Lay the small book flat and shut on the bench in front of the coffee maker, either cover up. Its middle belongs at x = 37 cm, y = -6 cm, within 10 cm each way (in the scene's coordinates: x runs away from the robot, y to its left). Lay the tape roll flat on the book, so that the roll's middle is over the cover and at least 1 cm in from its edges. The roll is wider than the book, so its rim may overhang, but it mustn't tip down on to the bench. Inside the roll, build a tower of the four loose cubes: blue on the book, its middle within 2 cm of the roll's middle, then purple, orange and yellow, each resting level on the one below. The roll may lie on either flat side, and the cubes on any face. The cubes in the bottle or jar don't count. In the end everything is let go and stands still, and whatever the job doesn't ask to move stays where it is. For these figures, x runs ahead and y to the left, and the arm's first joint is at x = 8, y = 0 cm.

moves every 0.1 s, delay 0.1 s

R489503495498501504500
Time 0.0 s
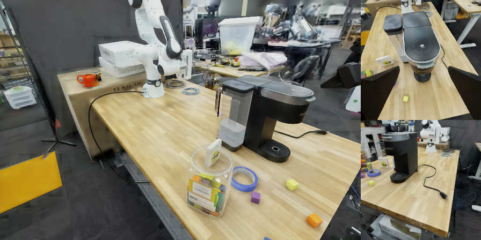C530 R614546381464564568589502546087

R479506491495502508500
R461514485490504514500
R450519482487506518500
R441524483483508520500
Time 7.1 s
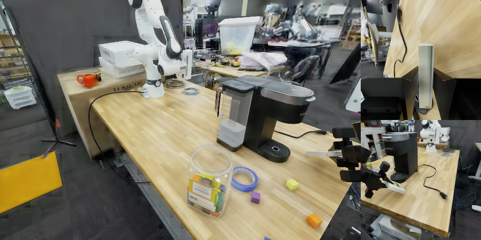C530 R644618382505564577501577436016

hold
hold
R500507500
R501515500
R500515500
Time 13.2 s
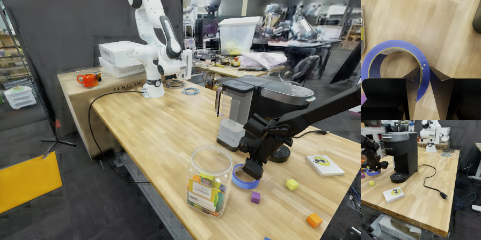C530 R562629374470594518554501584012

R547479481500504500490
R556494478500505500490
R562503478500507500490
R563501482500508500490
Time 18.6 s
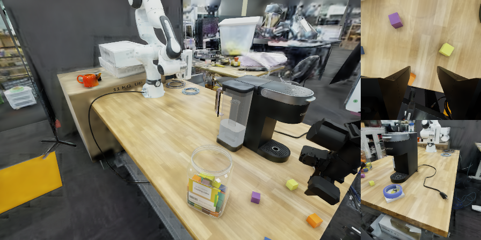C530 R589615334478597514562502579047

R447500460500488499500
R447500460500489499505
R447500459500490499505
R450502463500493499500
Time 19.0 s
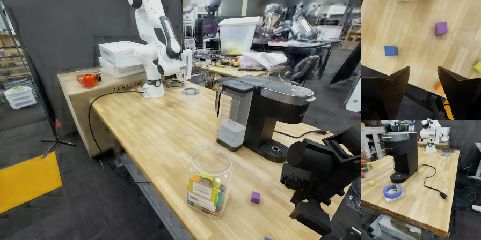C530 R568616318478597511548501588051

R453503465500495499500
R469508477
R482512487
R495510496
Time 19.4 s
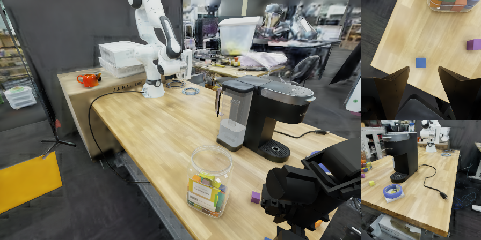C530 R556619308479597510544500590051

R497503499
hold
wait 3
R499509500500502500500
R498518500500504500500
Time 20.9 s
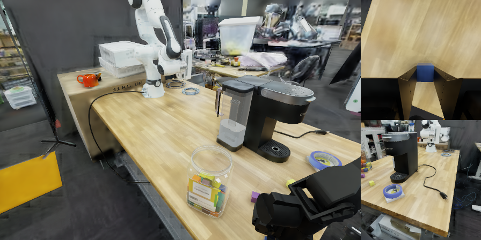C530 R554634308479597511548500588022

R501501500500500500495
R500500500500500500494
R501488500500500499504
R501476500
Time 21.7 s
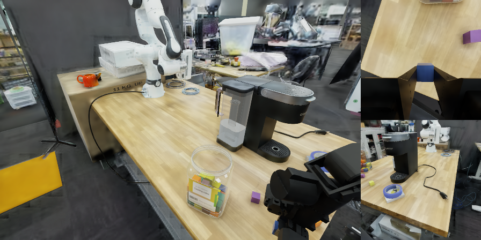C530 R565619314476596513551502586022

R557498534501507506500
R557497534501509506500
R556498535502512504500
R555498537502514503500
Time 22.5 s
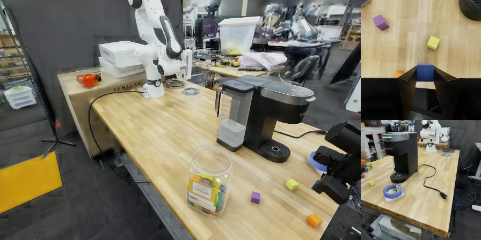C530 R608616345476593527580504560022

R549496546498522497500
R547495548497521497500
R545495549496519497500
R545495550496518497500
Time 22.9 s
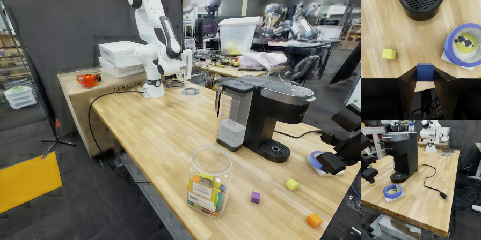C530 R625615362487595529593502536022

R542497548495515498500
R538500545495512498500
R524508529497507499500
R512515515498503500500
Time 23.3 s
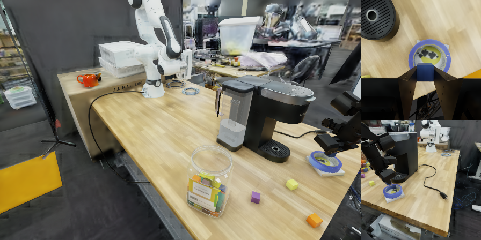C530 R641615380495597524598501518022

R503512504
R501504502
hold
hold
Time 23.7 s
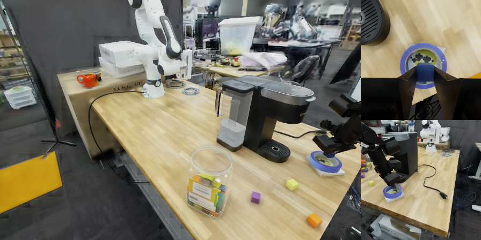C530 R643619382496597523599501516022

hold
R499509501
R499520500501500500500
R499523500
R499521499
R500514500
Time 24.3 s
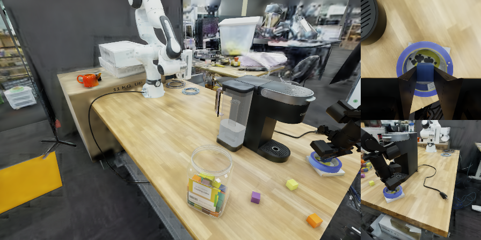C530 R642626382495597524599501516022

R500510499
R500505500500500500516
R500503500500500500516
R500501499500500500511
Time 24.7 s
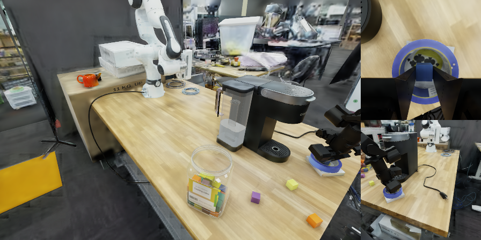C530 R642629382495597524599501516033

hold
hold
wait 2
R500489500
R500478500
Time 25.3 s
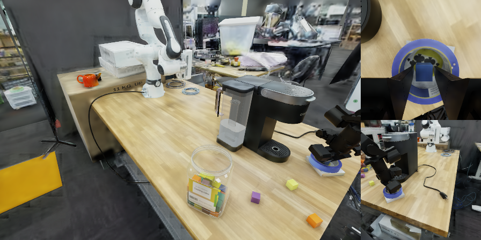C530 R642628382495597524599501516036

R494463494501498500500
R489454487502495500500
R474470472503488501505
R462491460505482501505
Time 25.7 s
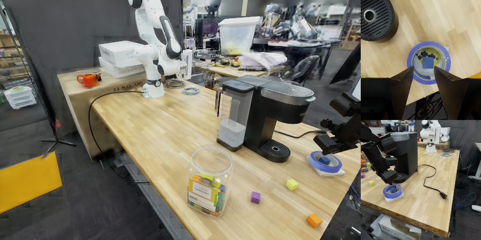C530 R639615378494597525598501521036

R453504454505477502506
R451504457505476502500
R447503462505474503505
R445502466505474503500
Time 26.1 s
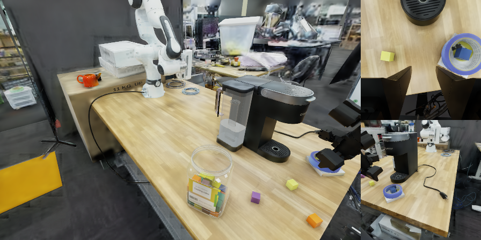C530 R618615359481594528584501555043

R442502471504475503505
R441502475504477503500
R438502480503479504500
R437501484503481504500
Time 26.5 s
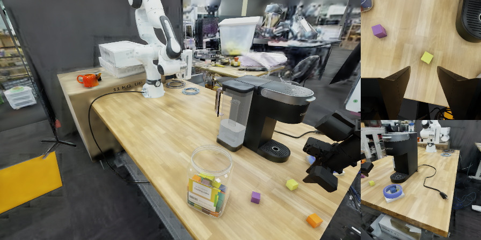C530 R594616349467591524561501579047

R436500489502485503500
R435500492502487503500
R439501495502490503505
R444502496501491503505
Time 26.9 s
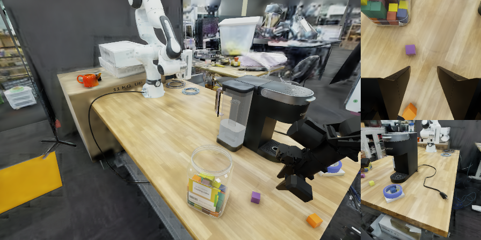C530 R569616345459589520545501589048

R463509497500495501500
R479513499501497501500
R493510500
R498503500
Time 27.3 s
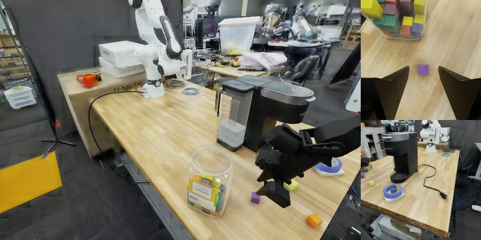C530 R558620344457588518541501591051

hold
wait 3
R500509500
R500517501
R500526500
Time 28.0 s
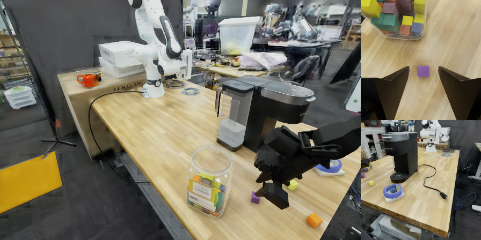C530 R558622344457588519541501591051

R500529500
R500525500
R500518500
R500508501500501500464
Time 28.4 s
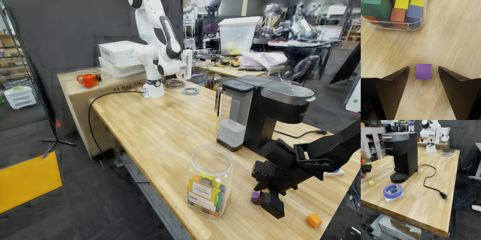C530 R559632344457588519541501591051

R500504499499501500464
R500501500499500500478
R500501500500500500494
R500501500500500500495
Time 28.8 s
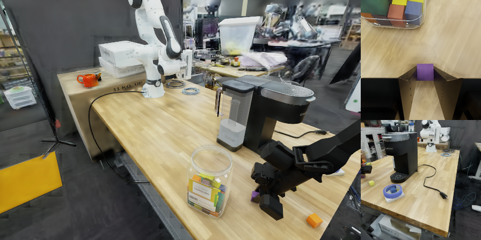C530 R558634344457588519541501591021

R501501500500500500494
R500500500500500500504
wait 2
R500488500
R501476500
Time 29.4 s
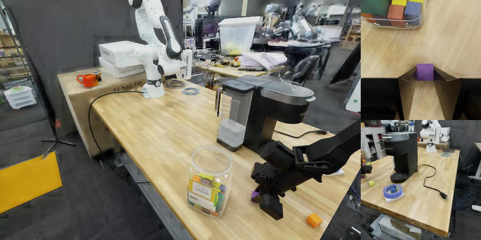C530 R559633344457588518541501591022

R516464507500504500500
R532459515500508500500
R550473523500513500500
R559488526500515500500
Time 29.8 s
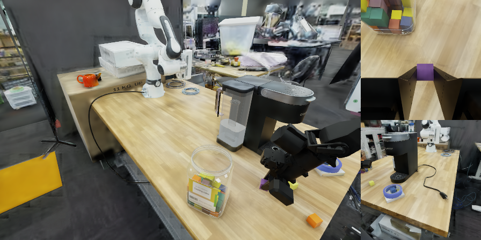C530 R567620348458588522547501588022

R564495528500518500500
R563494528500519500500
R563493528500520500500
R563493528500521500500
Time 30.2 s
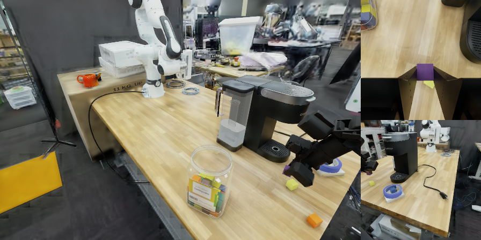C530 R592617360465588531568501574022

R562493528500523500500
R563493528500524500500
R563493527500524500500
R564493527500524500500
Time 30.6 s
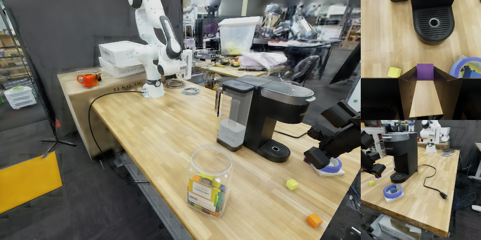C530 R620614373479589541590501545022

R560495526501523500500
R556496526501522500500
R536506517500514500500
R518514509500507500500
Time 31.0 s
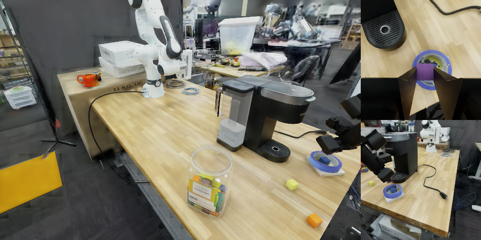C530 R639613381490588546598500520022

R505511502
R502503501
hold
hold
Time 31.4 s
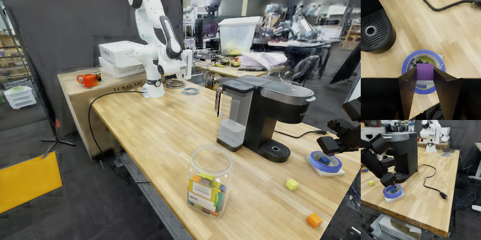C530 R642616383493589546599500516022

hold
R500508500
R499517500501500501500
R499517500
R500512500
R500506500500500500533
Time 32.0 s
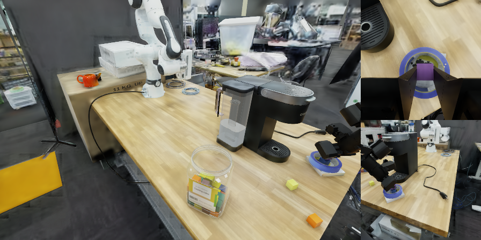C530 R642621383492588547599501516022

R500503500500499500533
R500501500500500500523
hold
hold
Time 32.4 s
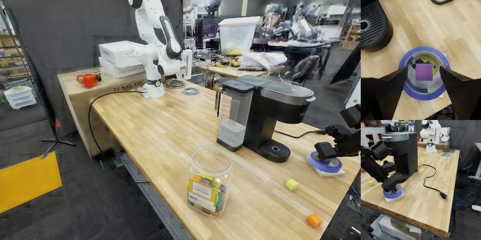C530 R642623383491588547599501516054

hold
hold
R500488500
R500476500
R492462492499494499500
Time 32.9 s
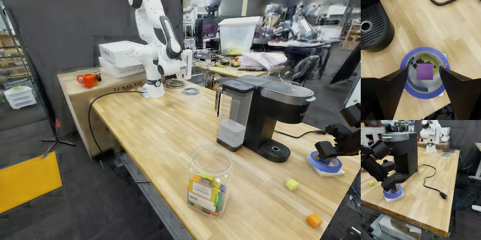C530 R642620383492588546599501516054

R485455483498488497500
R471475466496476495500
R461498453494466494500
R456511446493460494500
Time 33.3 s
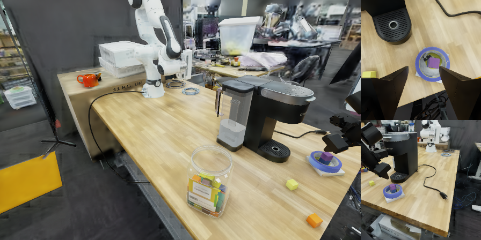C530 R634608373486590540593497538054

R457510446494459494500
R457509447495457494500
R457509446496455494500
R457509446496454495500
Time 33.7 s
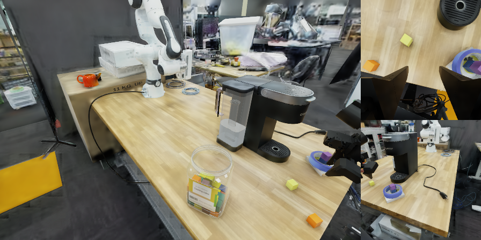C530 R617611352475595521555496583054

R457509446496453496500
R460509450497455496500
R462509453498458496500
R475513468499472498500
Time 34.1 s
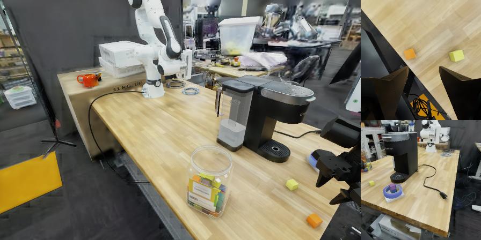C530 R599616328476597497488500599054

R486515482499485499500
R495510494499495500500
R498503498
hold
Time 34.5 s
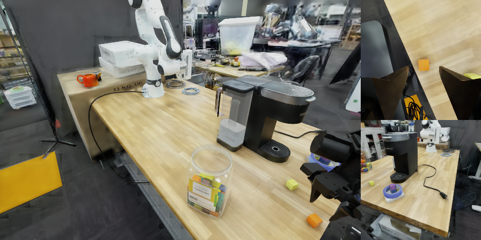C530 R595620324477597493475501597054

hold
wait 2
R499509500500497500500
R498518500500495500500
R499526500501496500500
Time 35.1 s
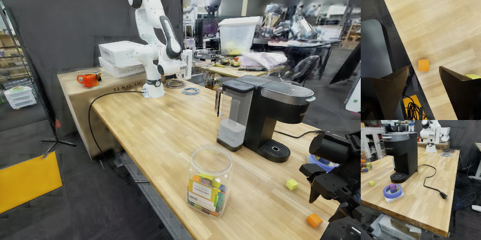C530 R595623323477597492471501596054

R499530500500497500500
R499524500
R499517500
R500509500500500500461
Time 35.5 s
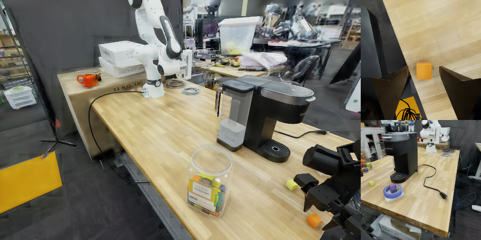C530 R595632324477597491469501595054

R501504500500500500461
R500501500500500500476
R500500500500500500494
R500500499500500500495
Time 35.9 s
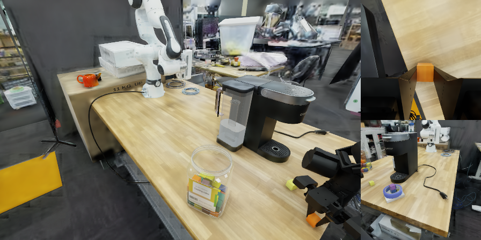C530 R595634323477597491469501595021

R500500500500500500494
R500488500500500500504
R500476500
R510463512500512499500
R521457525500523499500
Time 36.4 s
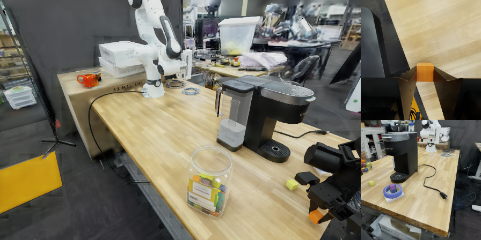C530 R596627324477597491471502596022

R532467540500536499500
R538480548500543499500
R543486552500547499500
R543485552501547500500
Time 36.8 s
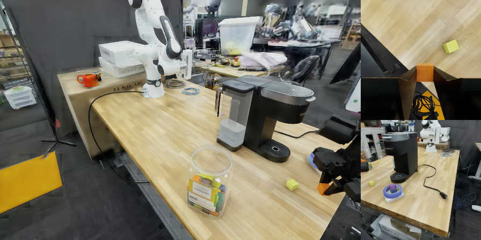C530 R610615343478597505529501596022

R543486551501546500500
R543486551501545500500
R543485551500543501500
R543485552501542501500
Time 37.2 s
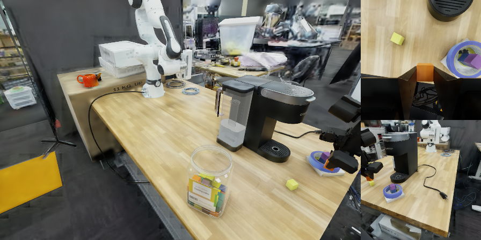C530 R627610364486597518580500561022

R541487549501538501500
R538490545502534501500
R525502529501522501500
R513513516501511500500
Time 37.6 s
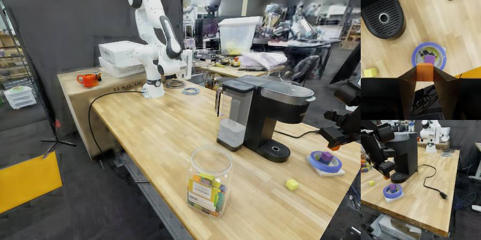C530 R640607380494597524598501522022

R504511505500504500500
R501504502
hold
hold
